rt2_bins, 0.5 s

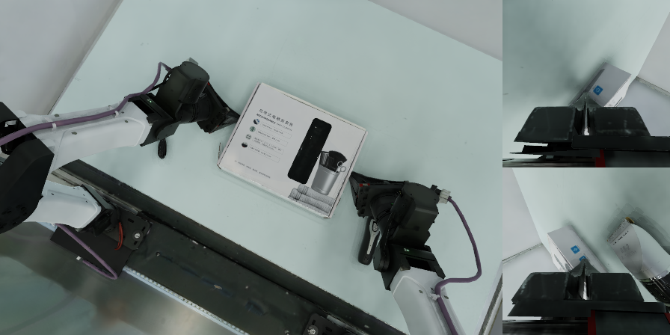R 342 -156 44, 63 30 -71, -61 -38 -70, 0. L 345 153 30, 57 -30 -76, 66 -39 64, 0. Camera 148 3 757, 14 8 -99, 46 -89 0

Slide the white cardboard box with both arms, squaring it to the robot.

0 128 128 128 128 128 127 255 128 130 126 129 129 129 255
